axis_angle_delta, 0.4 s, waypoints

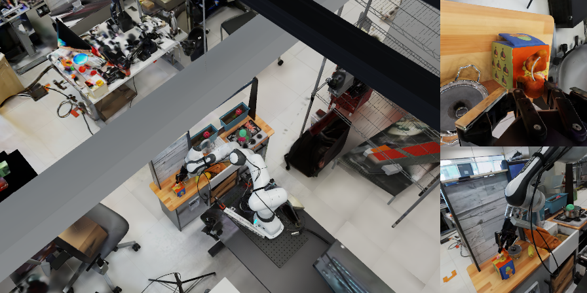R 651 258 265, -1 57 -82, -2 82 57, 32. Camera -612 942 3153, 39 -34 -86, -64 -76 1

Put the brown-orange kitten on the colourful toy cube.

position: -0.1 0.0 0.1; rotation: -0.84 0.28 0.46 0.5; gripper: 4.9
